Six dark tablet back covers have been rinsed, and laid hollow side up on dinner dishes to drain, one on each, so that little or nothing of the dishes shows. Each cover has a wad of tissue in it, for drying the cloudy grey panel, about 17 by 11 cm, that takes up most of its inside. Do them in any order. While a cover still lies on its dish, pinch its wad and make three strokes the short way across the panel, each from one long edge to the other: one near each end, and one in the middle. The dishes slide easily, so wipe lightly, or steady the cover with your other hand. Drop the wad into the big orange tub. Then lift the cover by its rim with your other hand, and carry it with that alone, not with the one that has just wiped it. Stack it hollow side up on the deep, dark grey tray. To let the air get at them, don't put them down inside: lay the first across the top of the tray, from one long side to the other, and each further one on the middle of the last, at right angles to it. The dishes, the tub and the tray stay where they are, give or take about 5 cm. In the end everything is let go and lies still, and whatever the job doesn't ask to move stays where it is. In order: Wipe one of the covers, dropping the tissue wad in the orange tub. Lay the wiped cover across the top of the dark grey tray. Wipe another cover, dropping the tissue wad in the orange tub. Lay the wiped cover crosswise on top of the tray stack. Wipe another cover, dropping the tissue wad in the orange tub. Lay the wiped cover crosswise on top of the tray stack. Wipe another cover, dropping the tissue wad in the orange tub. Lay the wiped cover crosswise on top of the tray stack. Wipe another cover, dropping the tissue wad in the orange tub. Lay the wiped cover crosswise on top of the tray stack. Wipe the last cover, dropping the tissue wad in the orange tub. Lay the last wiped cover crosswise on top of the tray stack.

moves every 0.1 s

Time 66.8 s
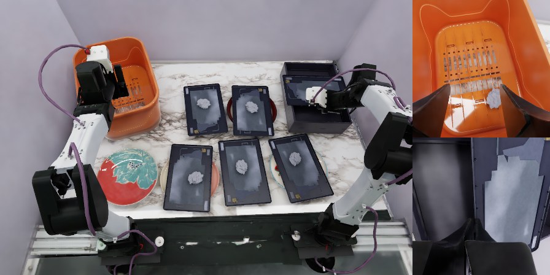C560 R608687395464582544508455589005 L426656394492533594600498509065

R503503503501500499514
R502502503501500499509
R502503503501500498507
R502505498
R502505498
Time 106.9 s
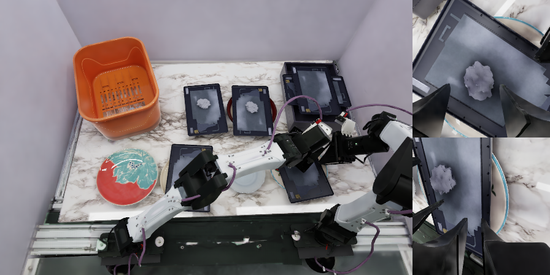C560 R606700343445582519584554510018 L585699346556572542565495424065

R505526508 L511513505502500497500
R505520508503500499500 L508504504502500496500
R505515508503500499500 L507501504502500496500
R503513506 L505501503502500497500
R503514506 L503503502
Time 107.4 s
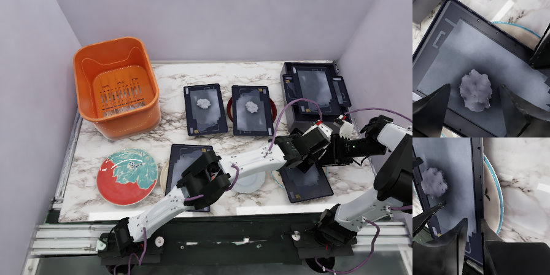C560 R607703343445581520583554510018 L588701347557570543564494424065

R503514506 L501504501
R503514506 L500505500
R504514506 L500506500
R504514505501499498500 L499506500
R504514505501499498500 L499505500
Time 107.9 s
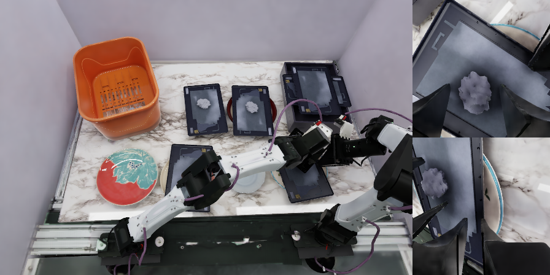C560 R607703343445581520583555509018 L588702347558569543564494424065

R504514505501498498500 L499503500
R504514505501498498500
R504514505501498498500
R504514506501499498500
R504514506501499498500
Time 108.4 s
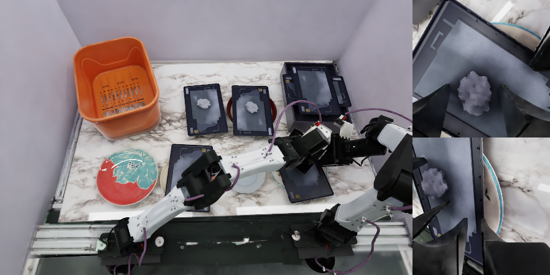C560 R607703343445581520583555509018 L588703347558569543564493424065

R504514505501499498500
R504514505501498498500
R504514505501498498500
R504513505501498497500
R504513505501498497500
R504513505501498497500
R505509505501498497500
R505504505501498497500
R506498505501498497500
R506492505501498497500
R507492505501498497500
R507492507502498496500
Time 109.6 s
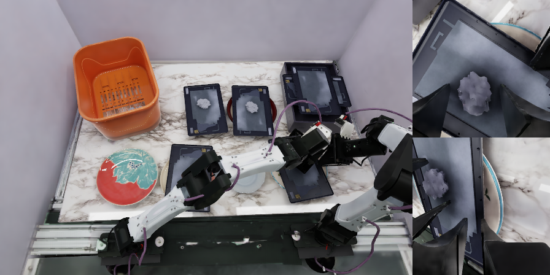C560 R607703343444580521583555509018 L588703347558569543564494424065

R507493506502498496500
R506494506502498496500
R507494506502498496500
R507494505502498496500
R506495505502498496500
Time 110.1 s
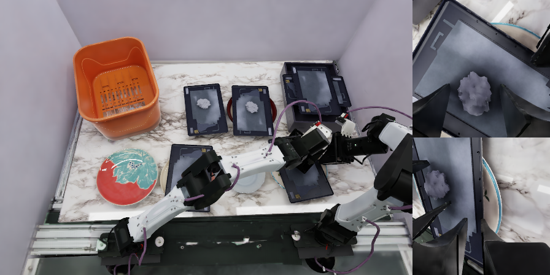C560 R608701344445581522583554510018 L588703347558569543564494424065

R504498502501498497500
R502500500
hold
hold
hold
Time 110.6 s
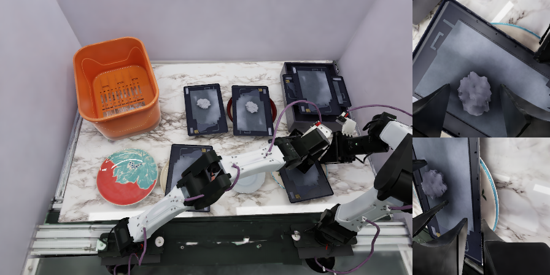C560 R609701344446582521584553511018 L588703347558569543564494424065

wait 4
R500500500
R500501501
R500504501
R500507501
R500511501
R500514500
R500517499
R498519497
R497520495497500502500
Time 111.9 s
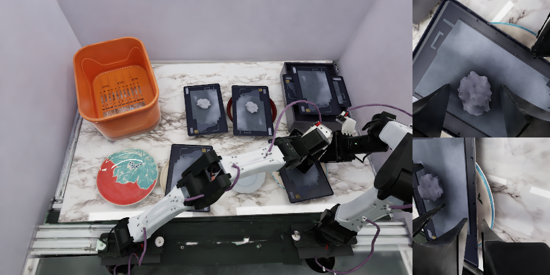C560 R609702346447582523585551512018 L588703347558569543564494424065

R496518493497500502500
R496515494497500502500
R496513493497500502500
R496512493497500502500
R496512493497500502500
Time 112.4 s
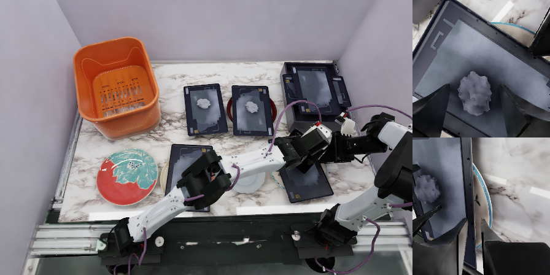C560 R609704346448582523585551512018 L588703347558569543564494424065

R496512493497500502500
R496511493497500502500
R498506496
R499502499
hold
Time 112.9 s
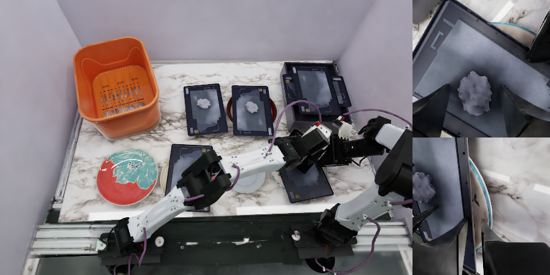C560 R608707344446582520584553511018 L588703347558569543564494424065

hold
hold
hold
R500500500500500500481 L500500500500500500462
R500499500500500500481 L500500500500500500462
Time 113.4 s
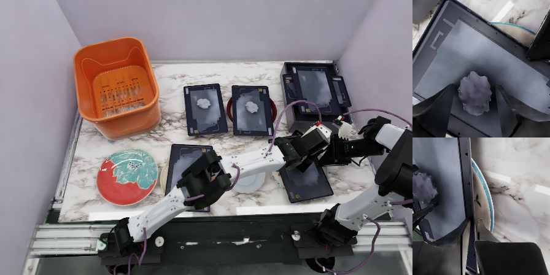C560 R608706344445581521583554511010 L588703347558569543565494424043

R501501500500500499489 L500500500500500500473
R503501500500500498492 L501500499499500499495
R503501500500500498492 L501500499499500499495
R503501500500500498492
R503500500 L501494499499501500506
R503498500 L500489499
R503498500 L506474494502502497500
R502498500 L511460489504504495500
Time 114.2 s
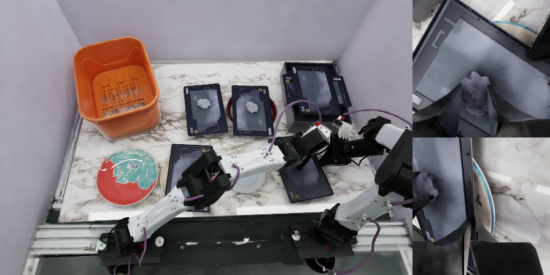C560 R608706344445581521583554511009 L587703347557570543565494424032

R502498500 L525454477510507488500
R502498500 L537448467515511482500
R502498500 L545459463519512477500
R502498500 L550472466520512473500
R502498500 L542488481518509476500
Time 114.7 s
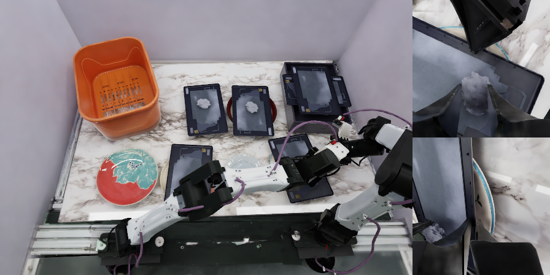C560 R608706344445581521583554511009 L598698330572556540552495414032

R502498500 L532497494514505480500
R502498500 L523490505511502484500
R501498500 L516490511508499488500
R501498501 L509497510506498493500
R501498501 L504504509504498497500
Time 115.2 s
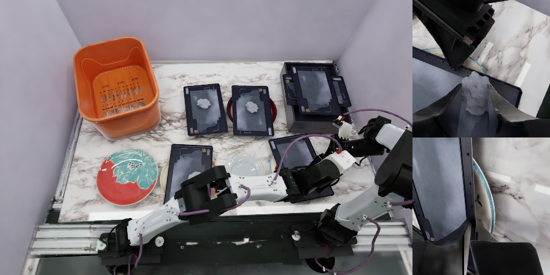C560 R608706344446581520584553511009 L604695327582541541547495412032

R501499501 L501508508503499499500
L500511508
R500499502 L500511507
R500499502 L500510505
R500499502 L499508504
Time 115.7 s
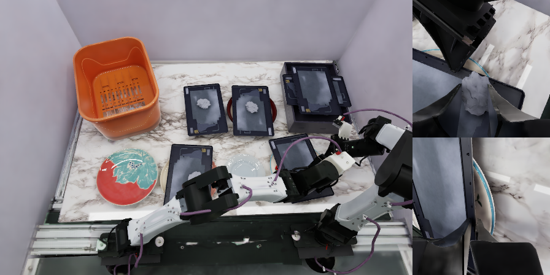C560 R608706344446581520584553511009 L605697328582540542547496412032

R500499502 L499503504
L500499503
L500497503
L500498502
L500498502
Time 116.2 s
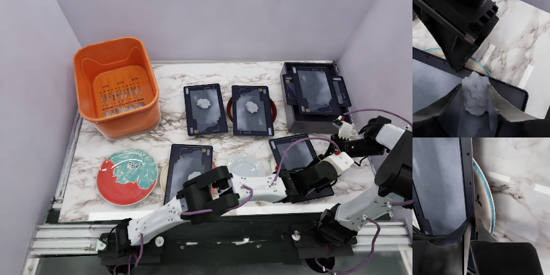C560 R608706344446581520584553511009 L605697329582539542547497412032

L500498501
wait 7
L502501500
L503503500500500499500
L504508500
L504514501
L505516500
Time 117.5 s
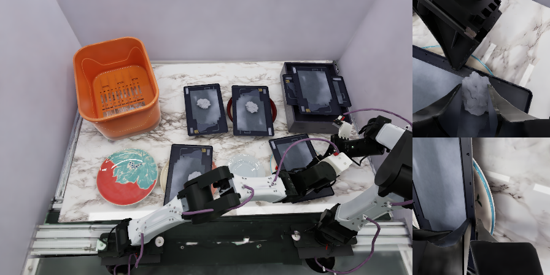C560 R608706344446582520584553511009 L605700329581540543548497412032

L506515499501501497500
L502510496501506497500
L497509493501510497500
L483509489501515498500
R498499500 L469507487501519500500
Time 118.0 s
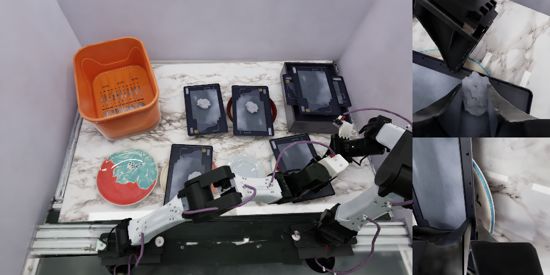C560 R609706344447582520585552511009 L605700329587531538542495409032

R498499500 L453507486500516504500
L445507486499511507500
L447507486499506508500
L450507486498504508500
L461504488498503508500
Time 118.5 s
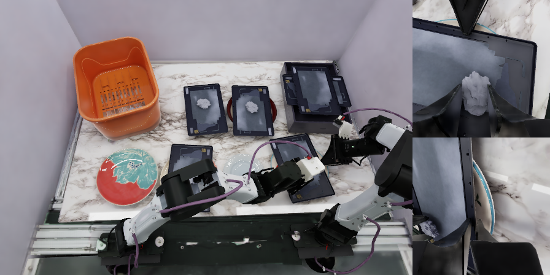C560 R609706344447582520585552511009 L587700326589534531534496406032

L470502490497502508500
L480492490497504508500
L486482489498505508500
L495475489498514507500
L505468491499522504500
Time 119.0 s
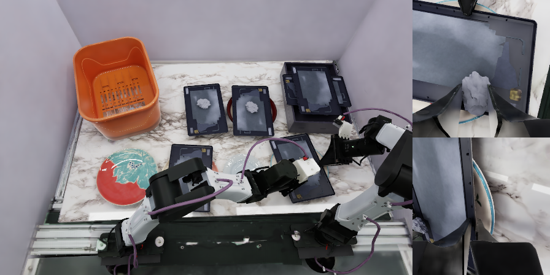C560 R609706344447582520585552511009 L581700323587543525530497405032

L519468499498534501500
L527469506498542500500
L532480513497547500500
L530503513495549504500
L527526510495544506500
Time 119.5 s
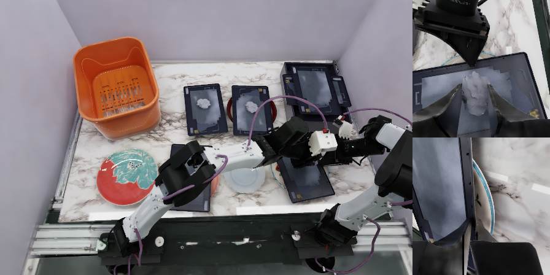C560 R609706344447582520585552511009 L595686336592538490490499401032

L524535508496538505500
L516537500497527502500
L512533496499517500500
L503528490498511500500
L503518491499507498500
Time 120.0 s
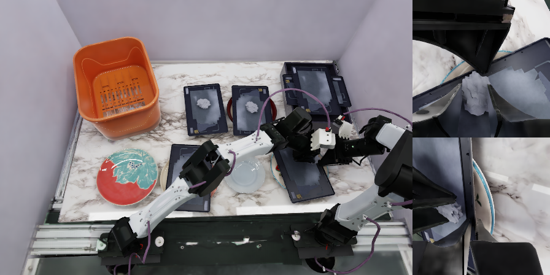C560 R609706344447582520585552511009 L601700342587541471469498405032

L503511492499506497500
L504510492500505497500
L498512491500505497500
L492512489500505498500
L479508486499505498500
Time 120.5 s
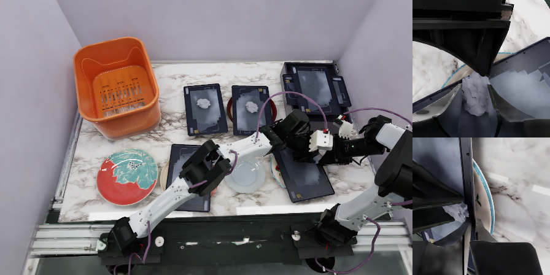C560 R608706345446582521584552512008 L602701342589536470467504406032

L466507483499504501500
L452507480496504504500
R501501499 L444506480494504506500
R502501499 L445507481493504507500
R502501499 L448506482492503507500
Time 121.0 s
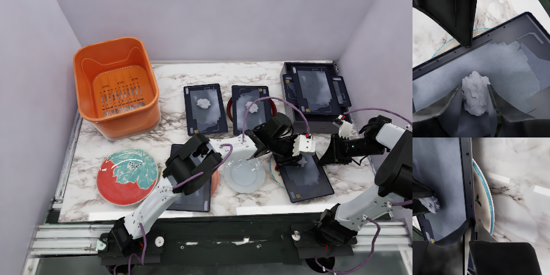C560 R608706345446581521584553512008 L587700339588536470466505406032

R502502499 L459503483492503507500
R501502499 L468501483492502507500
R502501499 L478490485492502507500
R501501498 L484480487493501507500
R502501498 L494473497493496506500
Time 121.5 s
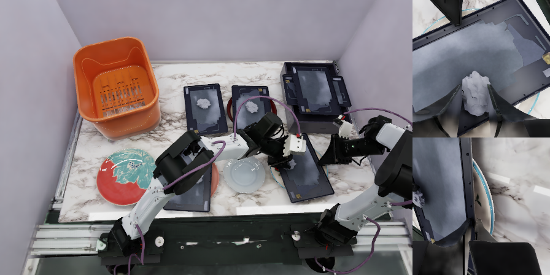C560 R608706345446581521584553512008 L579701337586540469467498406032

R501501499 L505466508495492503500
R501501499 L522464525497484500500
R501501499 L534467537498479499500
R501501499 L541484540498477499505
R501501499 L542507539496477501500
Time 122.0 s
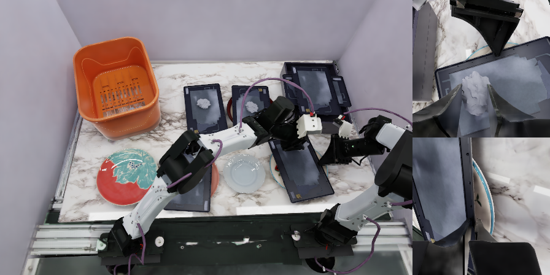C560 R608706345446581521584553512008 L590686351592536489487502401032

R501501499 L533529526494483503500
R502501499 L528535514495488503500
R501501499 L518531501496495502500
R501501499 L512523495498499500500
L508516493
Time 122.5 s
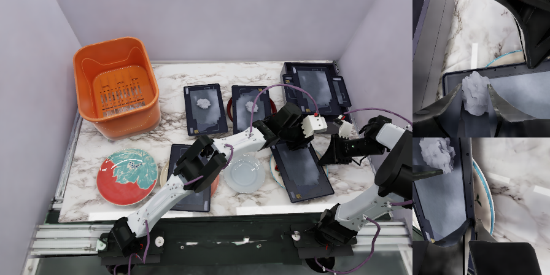C560 R608706345446581521584553512008 L597700358592540500500499400031

R501501499 L507512493499501498500
R501501499 L506511492499502497500
R501501499 L504513491499502497500
L493511488499503498500
L484508486499503498500
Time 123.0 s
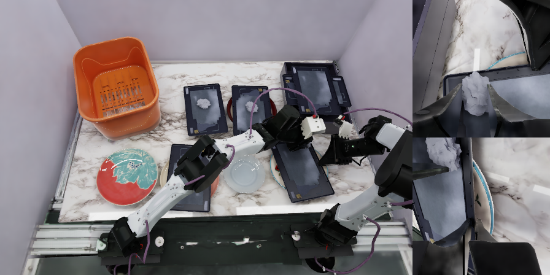C560 R608706345446582521584553511008 L598701359593536500500501400031

L468507483498503500500
L456507478496503503500
L449507477494503505500
L446506480494503506500
L453506483494502506500
